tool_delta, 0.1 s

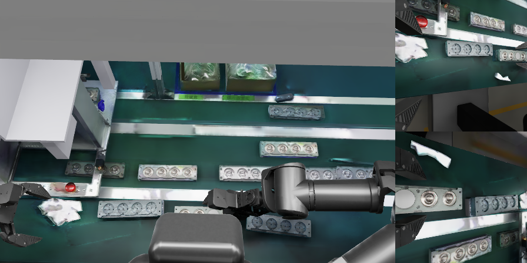R 20 1099 251, -56 83 0, 1 1 100, 68. L -430 986 213, 50 87 -2, -4 0 -100, 108. Camera 1155, -1 90 45, 100 1 0

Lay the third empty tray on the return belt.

R535502484500499500510 L500500500
